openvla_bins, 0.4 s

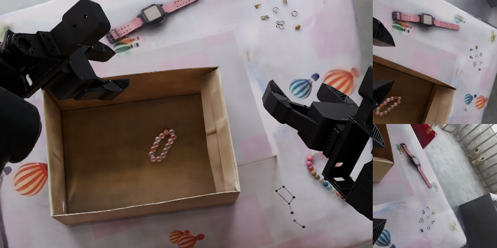R 166 -64 817, -35 -57 75, 90 2 43, 94. L -121 -91 865, 49 -6 87, 47 86 -21, 50. Camera 966, 0 -30 -96

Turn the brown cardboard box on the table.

121 126 127 124 118 142 255 150 125 139 119 133 170 127
